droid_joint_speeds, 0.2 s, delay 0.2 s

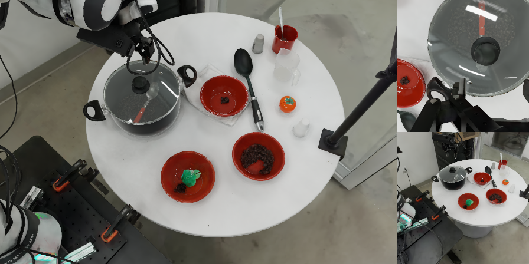R joints 6 9 9 -133 -5 144 4, 511 135 259, 3 -2 -100, -27 96 -3, 71. Camera 181 -385 950, 35 30 -89, 65 -76 0

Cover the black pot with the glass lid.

[-0.01, 0.01, 0.01, 0.00, -0.01, 0.01, 0.01, 0.20]
